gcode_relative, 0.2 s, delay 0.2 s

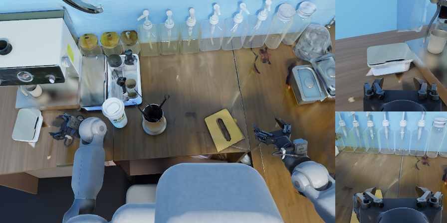R 417 -339 220, 79 20 -58, 23 -97 -1, 89. L 456 526 81, 26 79 -56, 95 -30 1, 70. Camera 31 17 1312, 37 1 -93, 0 -100 -1

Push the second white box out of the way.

T2 G91 G1 X0.2 Y2.0 Z-0.3 A-0.3 B0.2 C-0.1 S69.8
